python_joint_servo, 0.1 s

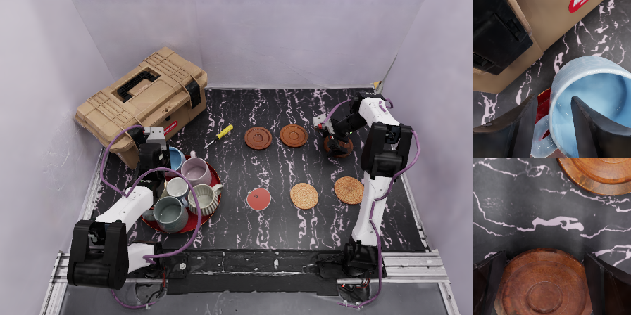R joints -8 135 110 -72 -37 -106, 442 -296 20, -1 60 -80, 100 7 4, 83. L joints -5 70 28 12 -17 1, 342 324 96, 85 22 -48, 17 -97 -15, 35. Camera -172 28 947, 52 2 -86, 0 -100 -2
right.servo_j([-0.141, 2.365, 1.919, -1.255, -0.644, -1.843])
right.gripper.move(0.083)
left.servo_j([-0.086, 1.229, 0.497, 0.211, -0.299, 0.016])
left.gripper.move(0.035)

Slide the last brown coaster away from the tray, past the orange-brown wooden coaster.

right.servo_j([-0.163, 2.429, 2.039, -1.414, -0.626, -1.912])
right.gripper.move(0.082)
left.gripper.move(0.034)
